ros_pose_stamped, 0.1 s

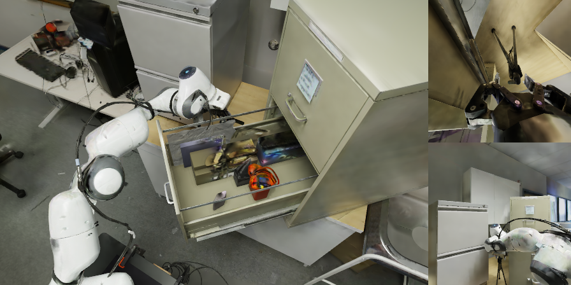R 811 -20 203, 31 -38 -87, 77 64 -1, 66. Camera 110 -346 1106, 51 30 -81, 50 -87 -1
pose: {position: {x: 0.8110, y: -0.0195, z: 0.2026}, orientation: {x: 0.409, y: 0.877, z: -0.111, w: 0.227}}
gripper: {position: 0.0662}

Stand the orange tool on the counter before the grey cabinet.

pose: {position: {x: 0.8089, y: -0.0152, z: 0.2078}, orientation: {x: 0.409, y: 0.878, z: -0.105, w: 0.223}}
gripper: {position: 0.0681}
